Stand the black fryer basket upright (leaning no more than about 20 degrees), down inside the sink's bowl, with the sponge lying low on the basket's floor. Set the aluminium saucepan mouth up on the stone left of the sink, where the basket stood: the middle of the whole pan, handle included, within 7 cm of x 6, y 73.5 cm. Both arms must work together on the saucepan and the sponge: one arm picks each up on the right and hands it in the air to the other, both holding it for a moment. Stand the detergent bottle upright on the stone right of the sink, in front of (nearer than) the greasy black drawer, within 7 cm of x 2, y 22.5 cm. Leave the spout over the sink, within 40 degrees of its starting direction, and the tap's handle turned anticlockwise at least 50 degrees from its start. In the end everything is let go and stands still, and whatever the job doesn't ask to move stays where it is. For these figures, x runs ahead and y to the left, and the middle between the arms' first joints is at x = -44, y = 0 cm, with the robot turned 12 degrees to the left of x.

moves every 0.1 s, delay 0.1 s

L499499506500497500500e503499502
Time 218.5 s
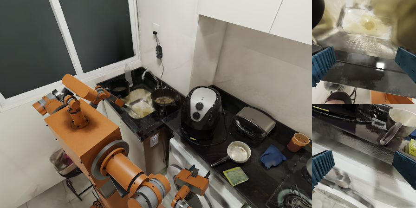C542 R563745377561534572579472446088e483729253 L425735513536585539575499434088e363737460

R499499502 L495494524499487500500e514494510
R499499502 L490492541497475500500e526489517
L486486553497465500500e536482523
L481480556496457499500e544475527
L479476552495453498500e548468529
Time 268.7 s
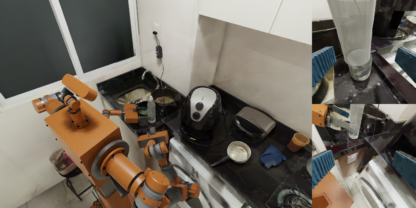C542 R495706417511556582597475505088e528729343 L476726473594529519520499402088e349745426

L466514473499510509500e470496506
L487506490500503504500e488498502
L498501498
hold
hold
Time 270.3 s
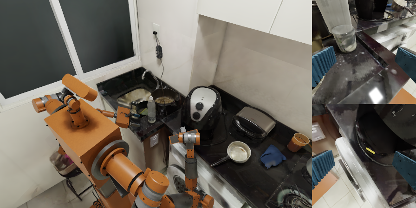C542 R547716415524578558594467506088e545724332 L464732464591540507509499400088e337744428

R590502463492502504500e529484472
R587497457495501505500e527483471
R580493453497499506500e525482472
R573489451500499506500e524481472
R563485451503499505500e521481472
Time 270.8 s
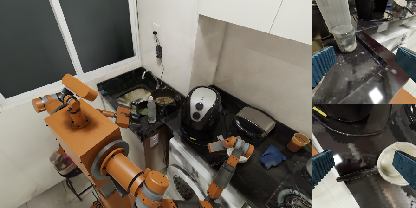C542 R594715394516586549597476511088e560715318 L464732464591540507509499400088e337744428

R554483453505499504500e517482474
R545483457506498503500e514484477
R536484462506498502500e511486480
R528486469506498501500e509488483
R519489478505499500500e506491487
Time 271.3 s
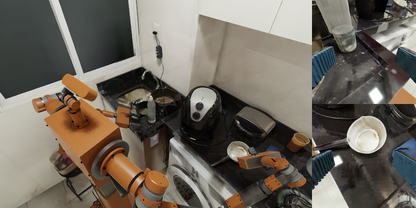C542 R619707372508582557597481513088e568706306 L464732464591540507509499400088e337744428

R511493487e503495493
R504497495e501498498
hold
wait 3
R504504507501500501500e500501504
R516515526502500501500e500501516
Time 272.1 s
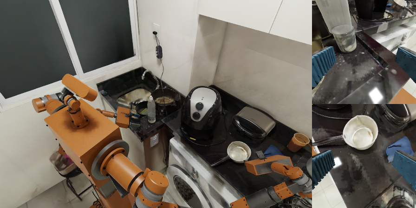C542 R623705368508579560597481513088e570704304 L464732464591540507509499400088e337744428

R526529547503500501500e499501530
R527539559e498500538
R521543561499500501500e498498539
R513538552498499500500e498496534
R506525533498498499500e498497522
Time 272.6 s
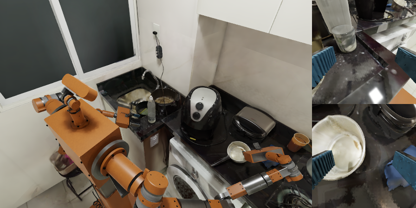C542 R636723394508579561597481512088e569704318 L464732464591540507509499400088e337744428

R501510513e499499508
R500501502
hold
hold
hold
